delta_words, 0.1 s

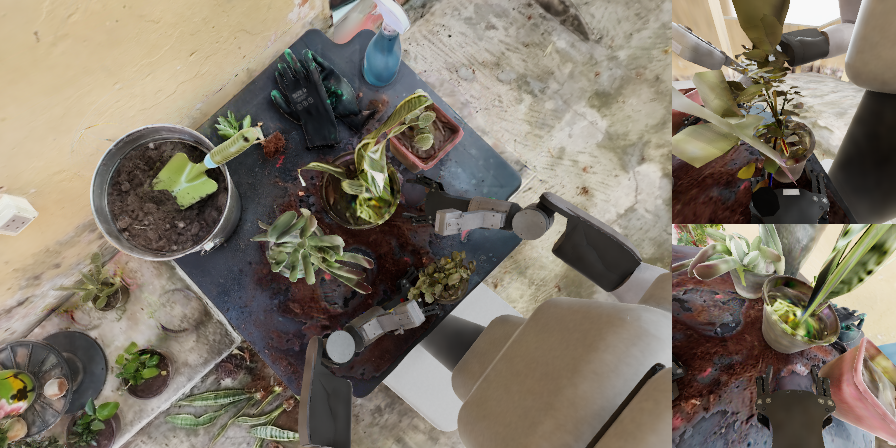R 171 897 166, -79 55 27, 6 -37 93, 70. L 211 919 -30, 80 40 45, 49 0 -87, 70. Camera 944, 0 99 12, 100 0 0

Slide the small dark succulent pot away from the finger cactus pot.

R right 0 L left 5 up 1 near 4 tipaway 0
